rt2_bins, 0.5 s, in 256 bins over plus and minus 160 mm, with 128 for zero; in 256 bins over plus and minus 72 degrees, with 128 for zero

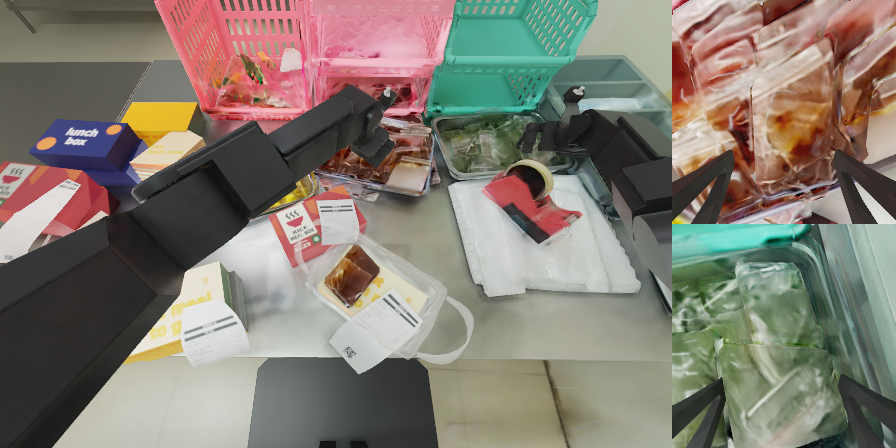R 730 -489 48, 55 -7 -84, -12 -99 0, 96. L 682 -37 75, 32 -15 -94, -63 -77 -9, 85. Base. Camera 218 23 550, 49 0 -87, 1 -100 0

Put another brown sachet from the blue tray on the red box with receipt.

0 128 127 119 127 128 129 7 130 128 115 127 128 128 35 128 128 128
